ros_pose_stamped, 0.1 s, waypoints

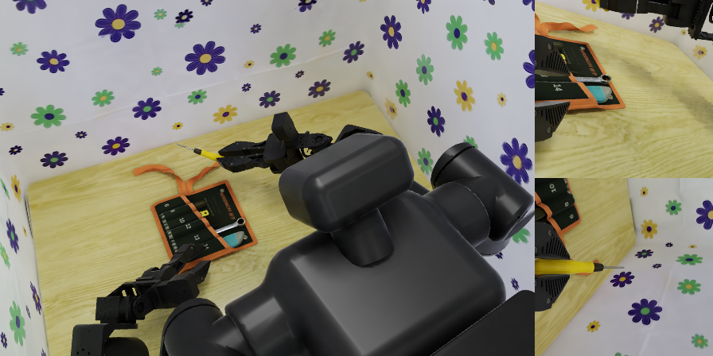R 514 -44 115, 64 67 -37, 74 -67 4, 17. L 335 119 60, 41 -75 -52, -70 10 -71, 28. Camera -203 281 1108, 50 -31 -81, -53 -85 0
right_pose: {position: {x: 0.5135, y: -0.0435, z: 0.1148}, orientation: {x: -0.754, y: -0.345, z: -0.518, w: 0.210}}
right_gripper: {position: 0.0166}
left_pose: {position: {x: 0.3348, y: 0.1188, z: 0.0597}, orientation: {x: 0.456, y: -0.743, z: 0.490, w: 0.022}}
left_gripper: {position: 0.0284}

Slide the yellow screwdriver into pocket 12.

right_pose: {position: {x: 0.4909, y: -0.0511, z: 0.0978}, orientation: {x: -0.729, y: -0.432, z: -0.479, w: 0.228}}
right_gripper: {position: 0.0000}
left_pose: {position: {x: 0.3343, y: 0.1185, z: 0.0590}, orientation: {x: 0.456, y: -0.743, z: 0.490, w: 0.022}}
left_gripper: {position: 0.0296}
